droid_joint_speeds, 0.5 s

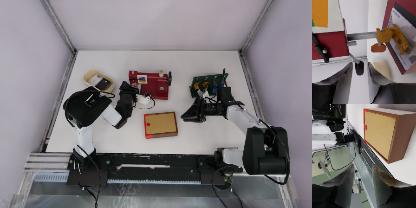R joints 2 73 33 -24 -66 22, 192 -144 136, 15 91 -38, 4 -39 -92, 30. L joints -37 112 29 72 -32 83, 393 163 96, 98 -7 -17, -17 1 -99, 25. Camera -147 -22 874, 48 2 -88, 2 -100 -1

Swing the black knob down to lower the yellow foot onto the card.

[0.00, 0.00, 0.00, 0.00, 0.00, 0.00, 0.63, -0.13, -0.27, -0.21, -0.10, -0.13, -0.05, 0.63]
